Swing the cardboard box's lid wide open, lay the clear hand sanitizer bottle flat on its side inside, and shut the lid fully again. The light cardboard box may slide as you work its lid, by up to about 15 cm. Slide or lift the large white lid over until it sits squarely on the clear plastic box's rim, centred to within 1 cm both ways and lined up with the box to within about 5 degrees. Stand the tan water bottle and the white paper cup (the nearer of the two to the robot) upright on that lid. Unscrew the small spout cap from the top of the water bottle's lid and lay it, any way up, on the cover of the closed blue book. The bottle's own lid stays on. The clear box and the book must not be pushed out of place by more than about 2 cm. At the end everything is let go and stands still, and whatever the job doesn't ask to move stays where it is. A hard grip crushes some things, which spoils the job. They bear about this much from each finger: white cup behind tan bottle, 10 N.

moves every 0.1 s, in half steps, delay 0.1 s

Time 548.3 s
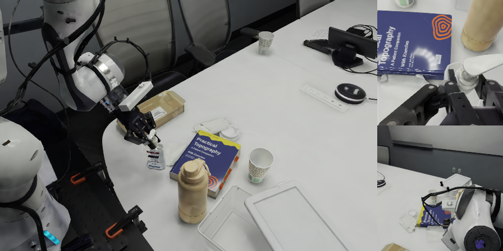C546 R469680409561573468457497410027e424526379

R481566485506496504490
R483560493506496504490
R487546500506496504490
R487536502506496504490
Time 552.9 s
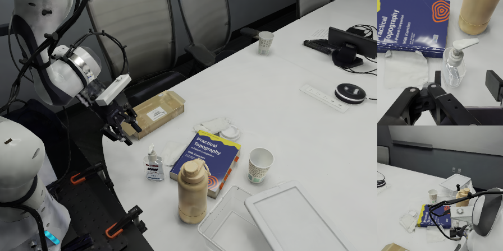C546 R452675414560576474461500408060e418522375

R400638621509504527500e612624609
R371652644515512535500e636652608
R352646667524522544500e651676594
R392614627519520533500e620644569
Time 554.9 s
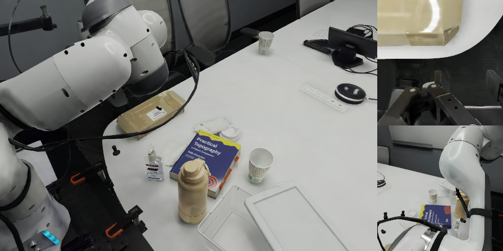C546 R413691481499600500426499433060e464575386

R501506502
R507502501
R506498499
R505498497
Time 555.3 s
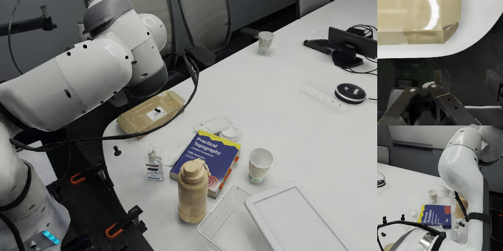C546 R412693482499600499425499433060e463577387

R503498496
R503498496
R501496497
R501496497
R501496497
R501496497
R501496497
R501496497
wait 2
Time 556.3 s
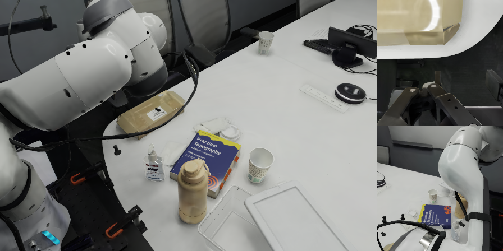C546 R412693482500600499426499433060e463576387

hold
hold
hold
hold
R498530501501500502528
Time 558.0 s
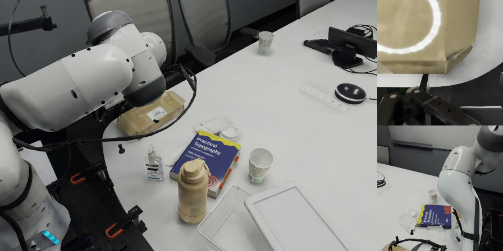C546 R415716478502600499427500431088e462586391

R514514466502488504500
R517512453500482504500
R522510446500480504500
R524504445500478504500
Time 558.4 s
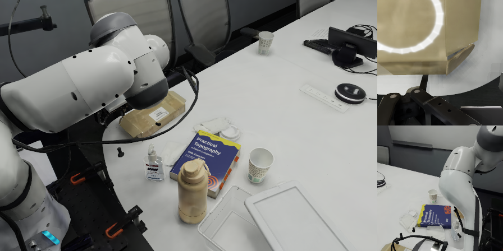C546 R418717475502600499430500428088e464586388

R525498447502476504500
R526496449502474504500
R526496449502474504500
R526496451502474504500
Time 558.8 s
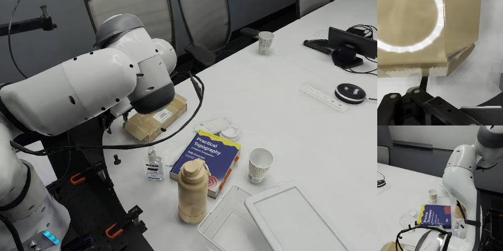C546 R422718468501600499437500423088e467585383

R521496458503478501500
R517494467503482501500e517484471
R505494479503488501500
R499494489503492501500
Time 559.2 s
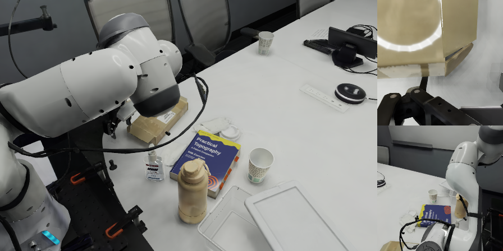C546 R427718461501600499444499417088e470582378

R489460501504494503500
R481424507504494503500
R479392508502494504500
R479372504
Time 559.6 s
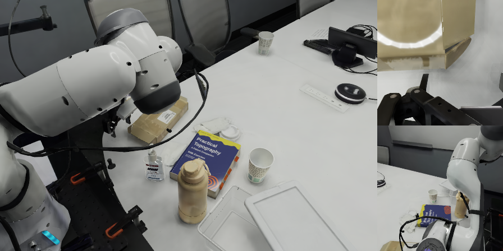C546 R427713462501600500446501416088e471579377

R490364494
R495364487
R500404482496496500500
R501442479
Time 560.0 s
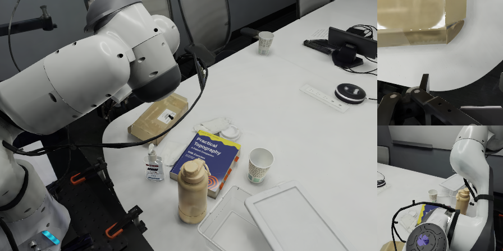C546 R425695464500600502446502416088e470568373

R499476480496496500500
R495490485495496503500
R493492490496498505500
R495492494496498505500
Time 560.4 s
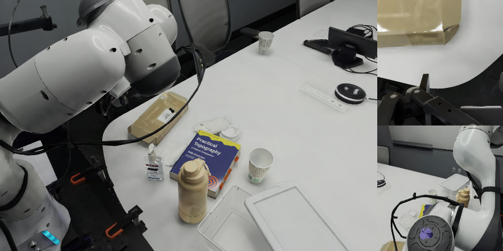C546 R425691462502600501446502416088e470563371

R496492497
R496494500
R495498503
R495502503
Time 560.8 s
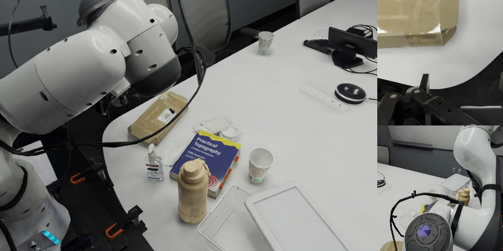C546 R426690462501600499447500415088e470563370

R495504503
R495504503
R497504504
R500502504
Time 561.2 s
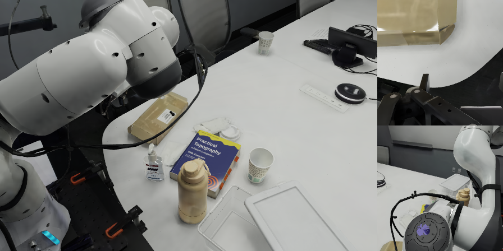C546 R424690461500600499447499415088e470564370

R505500504
R505500504
R505498504
hold
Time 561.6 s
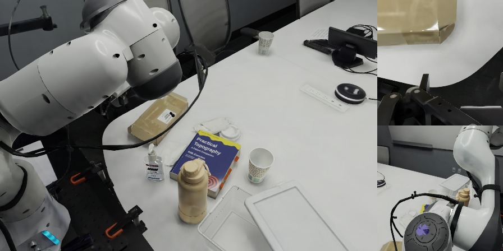C546 R425690462499600499447499415088e471565370

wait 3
R501502502e498500501
R504502503501506497500e499500503
R506502508501512493500e497504508
R512502514500522491500e496506513
R514502522500532487500e494510519
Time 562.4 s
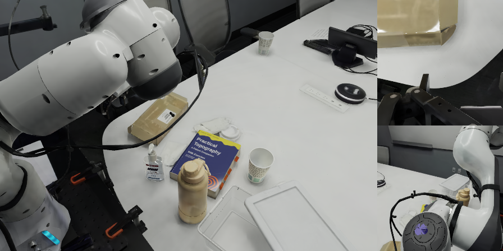C546 R426690462500600499445499416088e471565370

R518502531502540481500e491514527
R519504537504548478500e489518532
R522504543505554475500e488522538
R525504545507558474500e486524539
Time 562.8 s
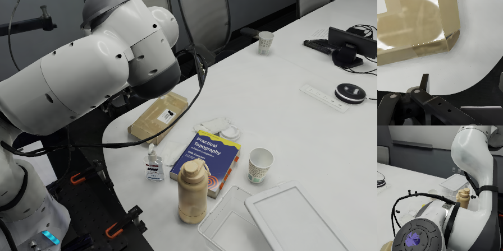C546 R428689464506600497433502426088e470566372

R529502548511564472500e485526541
R531500552512568471500e485528541
R533498553516570469500e483528542
R533496553519572470500e482530543
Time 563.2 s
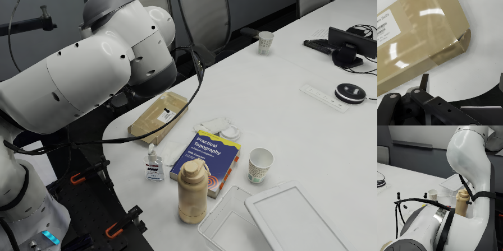C546 R433689469518598496416513448088e468569377

R533494553520572469500e479530542
R533492551522572469500e479530542
R532492549525570469500e479530542
R529492548528568470500e478530540
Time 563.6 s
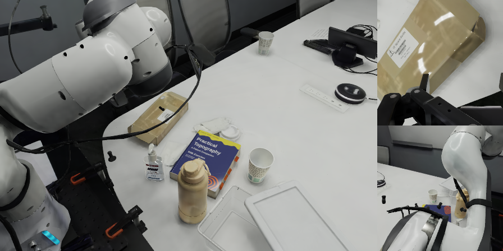C546 R439687476532595494406531485088e466572382

R527490545528566470500e479528538
R525490541528560472500e478526536
R522490538528554475500e479524533
R519492533524548477500e481522530
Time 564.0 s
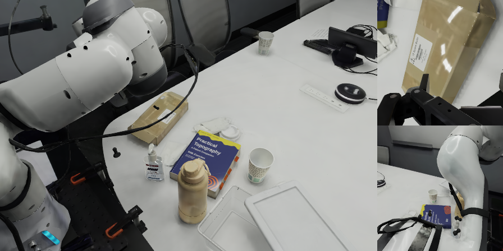C546 R443684480543590493412543518088e463575386

R516494528521542480500e481520525
R513496525519534484500e484516522
R506498521516524487500e488512517
R505500518512514489500e490510512
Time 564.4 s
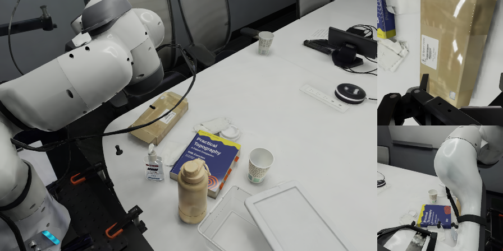C546 R446683483548587491420548537088e462577389

R500500513510508493500
R499500512508506494500
R499500512506506495500
R499500512506504495500
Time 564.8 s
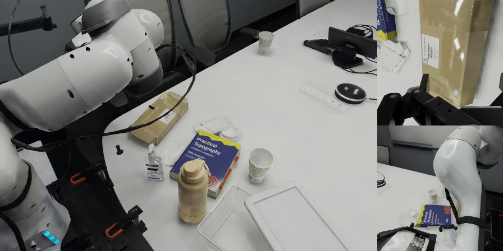C546 R446683484549587491422548541088e461578390

R498502510504504495500
R496502506
hold
hold
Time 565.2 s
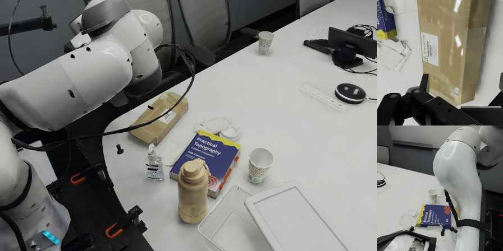C546 R446683485551586492424549544088e461579390

hold
R504500498
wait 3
R507518501497494486500
R513536503494488470500
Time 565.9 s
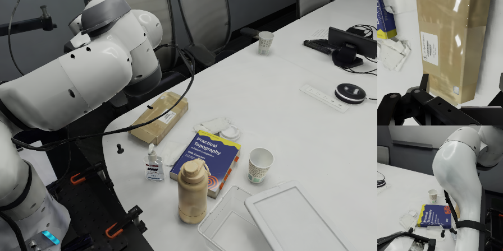C546 R446683485551586492425549544088e460579391

R513550504492484457500
R509558509493484452500
R506556512492484450500
R510554515492484450500
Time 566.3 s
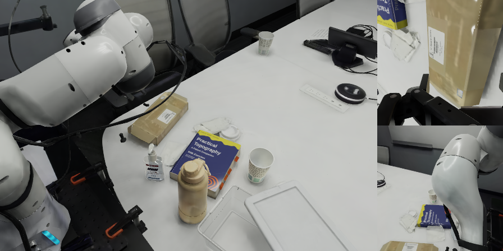C546 R449690485568573494433565536088e454582397

R513552516492484450500
R515554517492484450500
R515568517495490464500
R515582517497496481500
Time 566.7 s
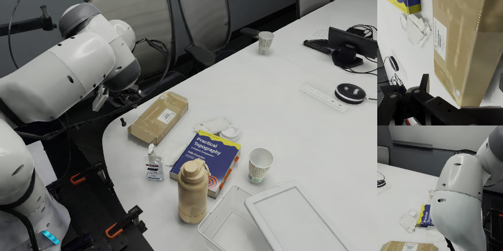C546 R450698486585553499449582528088e443588406

R522568513498500492500
R530548511
R539528510e493508504
R541516510e498494501
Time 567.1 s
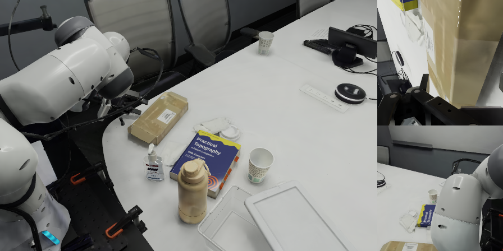C546 R453707487589547499455585527088e438596409

R539510510
R534504505
R529500503498498505500
R525500501496496506500
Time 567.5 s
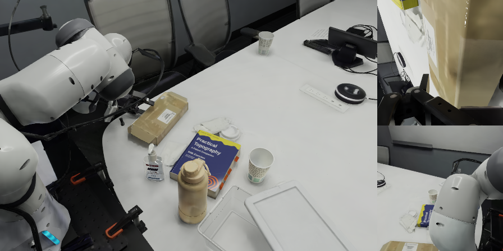C546 R459709488589546499457586528088e438597409

R518496500496496506500
R514492497496496506500e506468499
R509478495496496506500e508456498
R506464495495496507500
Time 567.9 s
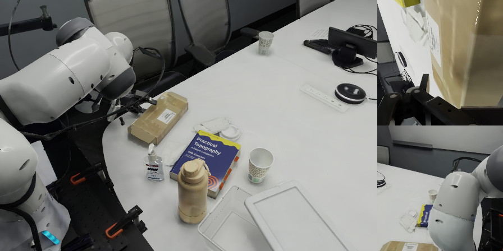C546 R462708488589545499457585529088e439596408

R502450490495496507500
R503440487495496507500
R506432481495496507500
R512428476493498508500
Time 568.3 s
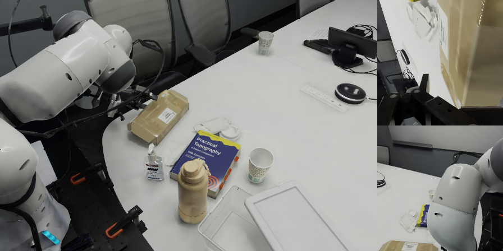C546 R463702490589545500457585530088e439591408

R518424469491500509500
R524422463491500509500
R531418455489504510500
R535416449487506509500
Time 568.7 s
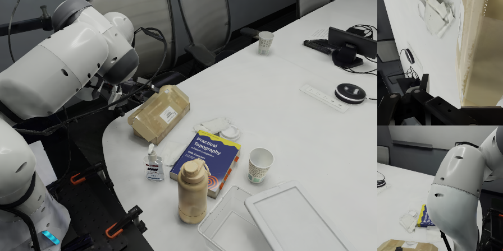C546 R466691489589546499457585530088e442582406

R543416442485510510500
R548418440483510511500
R553434437489510523500
R554450434498510537500
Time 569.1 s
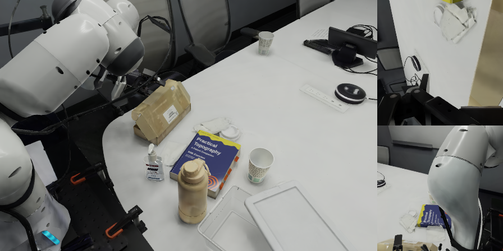C546 R472681485588547494456585530088e447574402

R553470437506506546500
R551480438511504553500
R548488440512502554500
R540494442512502554500
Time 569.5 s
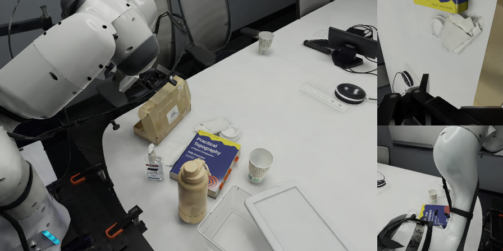C546 R483676478576564490443573538088e458566388

R534498444514500554500
R530502449514500554500
R528506450515500555500
R527508452515498555500
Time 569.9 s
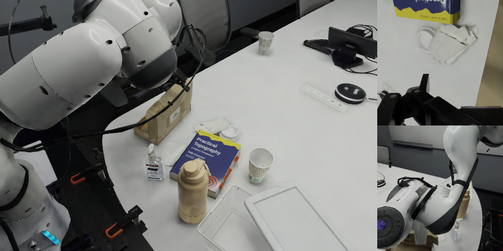C546 R492676472557582494428553545088e468562372

R526512458515498555500
R524518463517498556500
R517524471518496554500
R511526481518496549500
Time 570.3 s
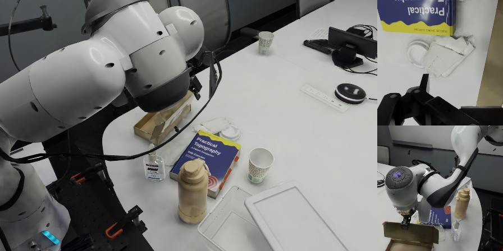C546 R499678465536593500419531550088e475563358

R506524490517496543500
R499516503515496533500
R496510509514496527500
R496506509513494525500
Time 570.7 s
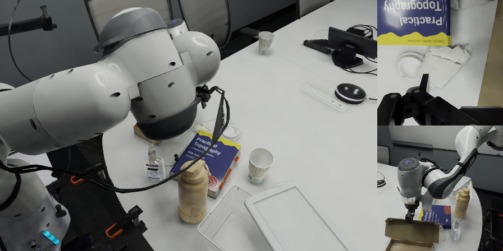C546 R503682461520598505416514552088e479569349

R497504508512494523500
R502504504512496523500
R504504503514496522500
R504502503514496522500
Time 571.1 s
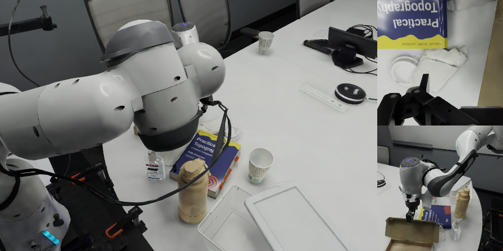C546 R504684460513599507415507552088e480573347

R503500505514496520500
R499496507512496514500
R496492511510496511500
R492490511509496509500
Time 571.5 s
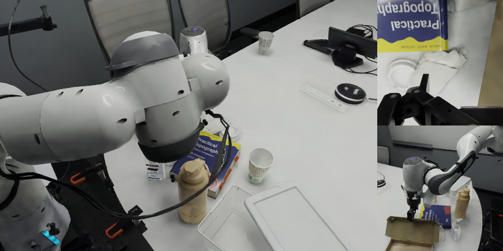C546 R505686459506599511414500552088e481576343

R492488511506496508500
R494488510506496508500
R496488509506496508500
R497490508505496506500
